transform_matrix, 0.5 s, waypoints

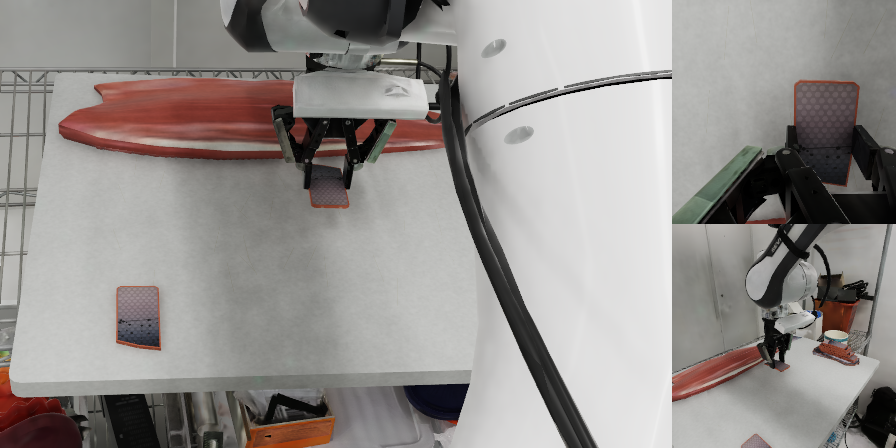R 715 -1 87, -2 -2 -100, 0 100 -2, 43. Camera -126 180 744, 74 -18 -64, -13 -98 13
matrix: -1.000 0.002 -0.017 0.715 0.002 1.000 -0.020 -0.001 0.017 -0.020 -1.000 0.087; gripper: 0.043

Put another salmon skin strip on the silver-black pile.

matrix: -1.000 0.021 -0.003 0.655 0.021 1.000 -0.002 -0.200 0.003 -0.002 -1.000 0.127; gripper: 0.003
